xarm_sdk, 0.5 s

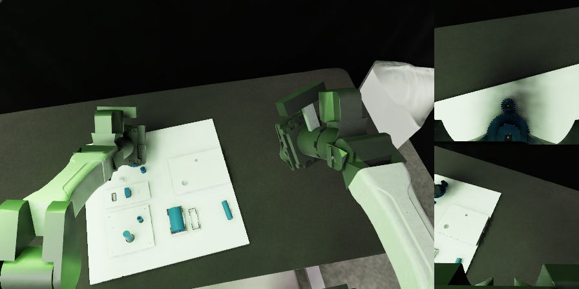R 327 -223 199, 64 27 -72, 37 -93 -2, 28. L 486 142 29, 64 -14 -76, -21 -98 0, 53. Camera 14 -4 827, 50 -9 -86, -19 -98 0
right.set_servo_cartesian([327.0, -222.7, 199.4, -178.8, -43.8, 20.8])
right.set_gripper_position(324)
left.set_servo_cartesian([486.3, 141.9, 29.3, 179.6, -40.6, -12.0])
left.set_gripper_position(613)

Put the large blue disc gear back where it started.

right.set_servo_cartesian([326.8, -222.6, 199.3, -178.8, -43.8, 20.8])
left.set_servo_cartesian([489.8, 141.5, 32.9, 180.1, -40.5, -12.7])
left.set_gripper_position(615)
